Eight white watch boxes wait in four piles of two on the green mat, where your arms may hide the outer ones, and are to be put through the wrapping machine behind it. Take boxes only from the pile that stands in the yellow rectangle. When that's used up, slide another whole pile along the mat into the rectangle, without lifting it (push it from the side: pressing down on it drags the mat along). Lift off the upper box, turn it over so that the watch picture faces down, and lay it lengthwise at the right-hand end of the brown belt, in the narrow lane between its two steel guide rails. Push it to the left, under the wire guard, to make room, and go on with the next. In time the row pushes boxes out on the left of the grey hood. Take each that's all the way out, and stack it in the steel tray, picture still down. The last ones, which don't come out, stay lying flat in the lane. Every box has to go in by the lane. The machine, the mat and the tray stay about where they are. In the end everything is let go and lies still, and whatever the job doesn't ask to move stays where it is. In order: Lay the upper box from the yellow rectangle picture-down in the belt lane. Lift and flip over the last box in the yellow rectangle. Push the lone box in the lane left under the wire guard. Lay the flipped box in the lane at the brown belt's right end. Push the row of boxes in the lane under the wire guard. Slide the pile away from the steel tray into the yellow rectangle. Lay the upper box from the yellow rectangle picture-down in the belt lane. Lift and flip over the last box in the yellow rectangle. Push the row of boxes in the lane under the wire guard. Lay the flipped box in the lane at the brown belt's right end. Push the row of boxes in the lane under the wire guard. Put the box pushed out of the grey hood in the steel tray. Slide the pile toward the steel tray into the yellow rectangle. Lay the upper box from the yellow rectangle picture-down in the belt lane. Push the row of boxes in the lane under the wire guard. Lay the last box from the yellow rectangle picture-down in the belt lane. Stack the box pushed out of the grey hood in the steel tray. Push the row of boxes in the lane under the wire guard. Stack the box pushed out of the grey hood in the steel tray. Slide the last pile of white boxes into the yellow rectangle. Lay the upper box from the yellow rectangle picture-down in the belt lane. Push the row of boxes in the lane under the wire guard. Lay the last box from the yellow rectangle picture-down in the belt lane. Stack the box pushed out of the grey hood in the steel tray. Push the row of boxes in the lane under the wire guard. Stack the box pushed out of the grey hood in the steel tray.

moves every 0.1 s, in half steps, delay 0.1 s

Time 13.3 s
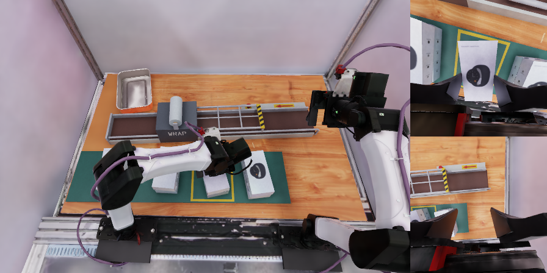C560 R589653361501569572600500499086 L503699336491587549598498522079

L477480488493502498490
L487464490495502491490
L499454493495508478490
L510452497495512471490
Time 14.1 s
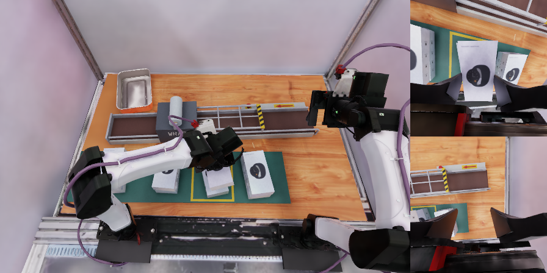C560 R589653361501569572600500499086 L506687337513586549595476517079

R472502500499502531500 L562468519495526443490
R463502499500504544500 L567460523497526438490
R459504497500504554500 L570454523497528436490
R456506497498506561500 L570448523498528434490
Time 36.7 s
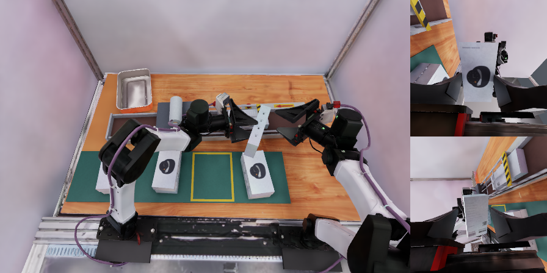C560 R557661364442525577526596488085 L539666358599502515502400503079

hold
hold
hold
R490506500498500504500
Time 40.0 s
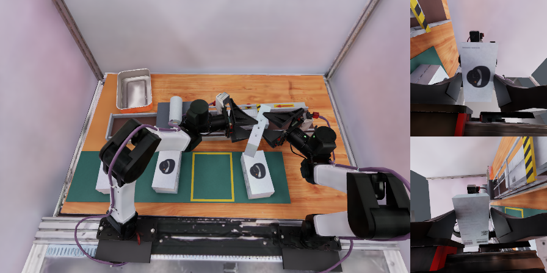C560 R546667366436502577497600496086 L539666358599501516501400501079

hold
hold
hold
hold
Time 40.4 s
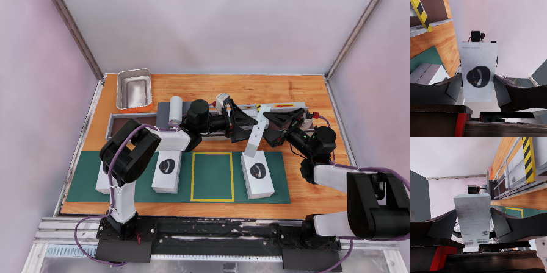C560 R546667366436502577497600496086 L539666358599502516502400503079

hold
R500496500
R500496500
R500494500504500499481 L500498497
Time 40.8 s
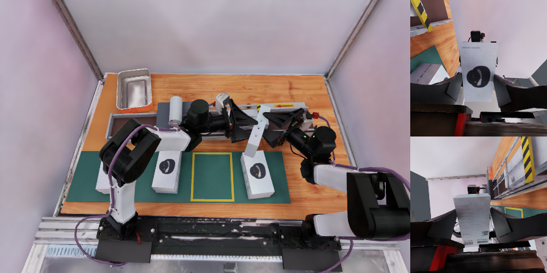C560 R546667366436502577498600495086 L539666358599503516502400503079

R503492500504500499481 L502498496
R501492502504500499486 L500498497500500500514
R500496500504500499488 L500498500502500499508
R499496498503498500488 L498498501502500499507
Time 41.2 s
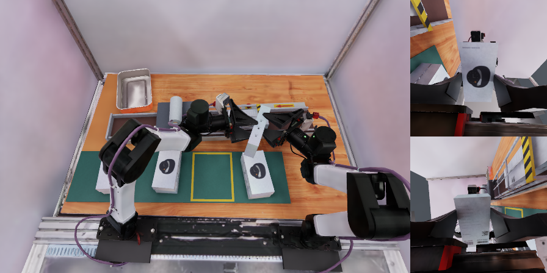C560 R546667366436502577497600495079 L539666358599503515502400503082

R500496500503500500488 L500502503
R504496502 L497502505
R508498504502502499490 L495502507500498500500
R523508510496508498490 L485506520500494500500
R533518515491512495490 L477508532500492503500
R549532519478518489490 L457518540500490510500
R559546525469524481490 L441526542500488516500
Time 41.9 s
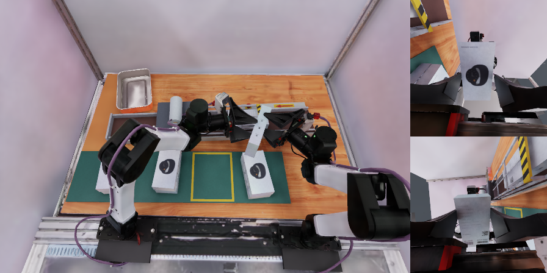C560 R547668366438504578498600493079 L538666360599503516502400503086

R561548528461526475490 L425530525501490527500
R557534529462526472490 L416546498502496537500
R555524530465524469490 L411564469498500548500
R554524526464524468490 L407582454494504553500
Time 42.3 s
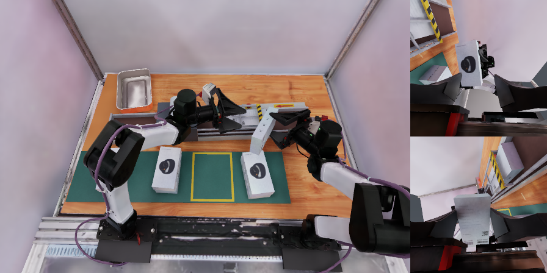C560 R555673370449524582506597476079 L527661366597507524508400498086

R542524517470518475490 L429592457489504547500
R545524515470520475490 L428594455488506548500
R548522515469520474490 L421598450486506550500
R541508516478518479490 L432594457485506543500
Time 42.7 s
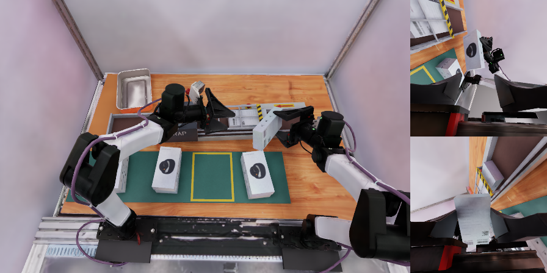C560 R561678372461543581514590459079 L517661362594522525524403494086

R545504520476518476490 L422582455488504543500
R548514521471520474490 L419582450491506543500
R554520523463524470490 L406588447491504549500
R557524526459526469490 L399586448493504549500
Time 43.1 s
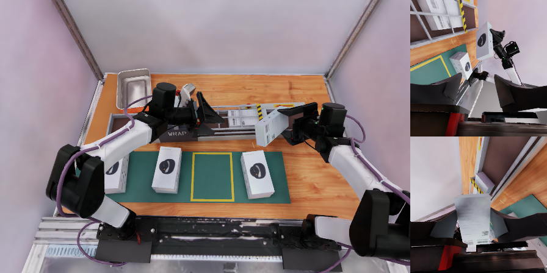C560 R567678375474557578520582447079 L506663358590535526538408492086

R558532520456526468490 L399594448493502552460
R559536516454526468490 L399600448491502553460
R556538512452526466490 L399604448490502554460
R554536510452526466490 L398606446490502554460
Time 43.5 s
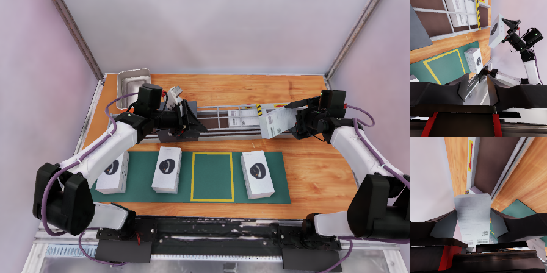C560 R575680379492573568522567430079 L493666354583548529553416488046

R555534507452526466490 L396606445490504554463
R557532503452526466490 L395604443490504554478
R558530499451528465490 L394604442488504556500
R557528498450528466490 L394602442487504554500
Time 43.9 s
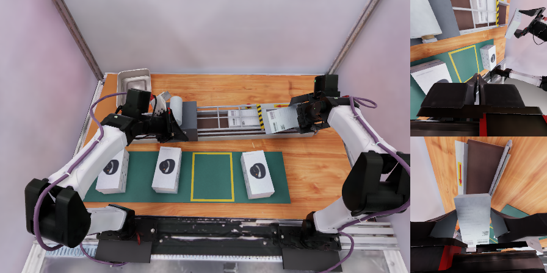C560 R582683382511585551523548415079 L480671351571562533569429485003

R556528499450528466490 L394598442488502556500
R556528499450528466490 L394596445490502554500
R556532499451528465490 L393594447491502553500
R553532496452528466490 L399590451492502550500
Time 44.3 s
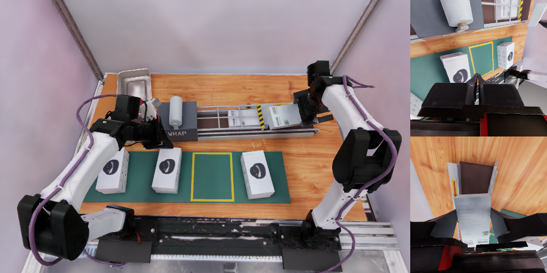C560 R589686387528591531518527405079 L467677347556573538582445484003

R542526489463522473490 L421580456489504540500
R537524488467518475490 L432576457486504537500
R532520489472516479490 L439572459485504533500
R528518500475514479490 L442574460485502530500
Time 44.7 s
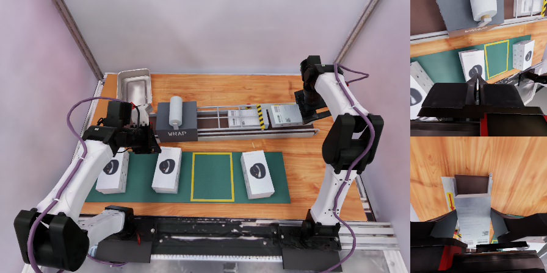C560 R593690390539591514512511401079 L457681345544579543590459482003

R526520500478512482490 L449570459484502525500
R521522494480510485490 L460564460481502521500
R518516491484508487490 L468558464481502518500
R515512493486506488490 L473558463479502515500
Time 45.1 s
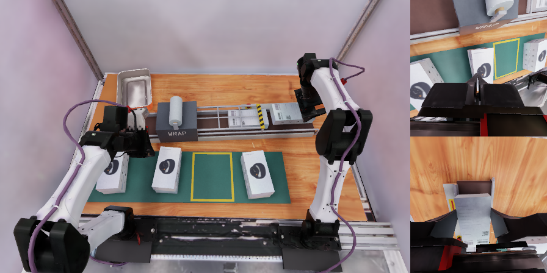C560 R596692393544589508507505400079 L451683344537581546593467482003

R516510497488506489490 L474558462477502513500
R516514500488506489490 L476558460479502512500
R516518497488506489490 L476558460479502512500
R514514492488504489490 L480556459478502510500
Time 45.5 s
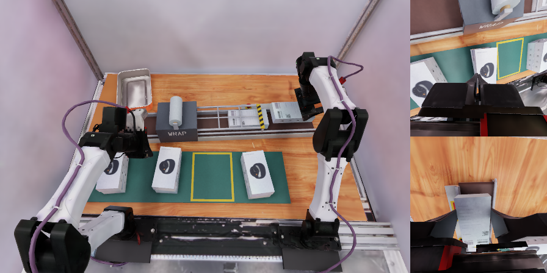C560 R596693396545589506506504400079 L449684343535582546594470482003

R513510487488504489490 L483552463479502509500
R512506486490502490490 L485550466478502508500
R512504486491502492490 L487550464478502508500
R510506487491502492490 L488550466478502508500
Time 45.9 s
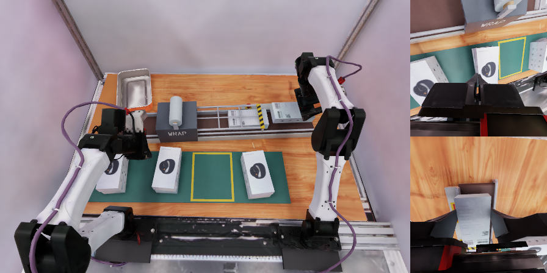C560 R597694396546589505505503400079 L449685343534582547594471482003

R510506487491502492490 L490550465478502508500
R508506488491502492490 L491544469479502506500
R505504491493502495490 L492532478484500505500
R502502493 L496516488490500503500
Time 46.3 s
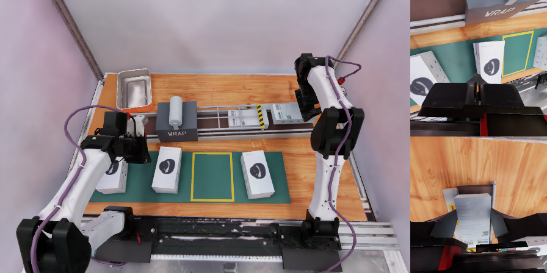C560 R598695395548587502504500400079 L447690340532586540595472484003

R502498496 L499506496
hold
hold
hold
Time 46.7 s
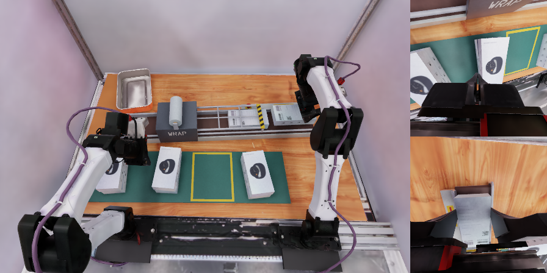C560 R598695394549587500504498400079 L447691338531587537595473485003

L503498503
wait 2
L501496502
L500496503
L500496503
L501496502
L501496502
L501496502
L501496502
L501496502
L501496502
L501496502
R501508504504500502490 L501496502
R501516507504500505490 L501496502
R501530504502500506490 L501496502
R497540500501498507490
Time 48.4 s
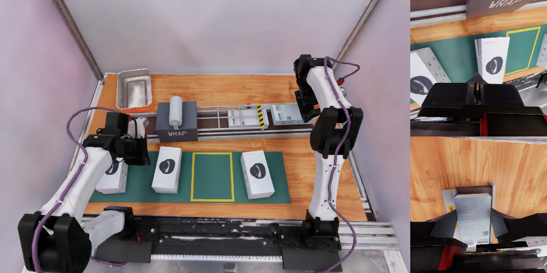C560 R598696395549587501504500400079 L447692338531588537595473485003

R497546493498498507490
R498542488498500507490 L500496503
R501524492498500507490 L500496503
R501512492
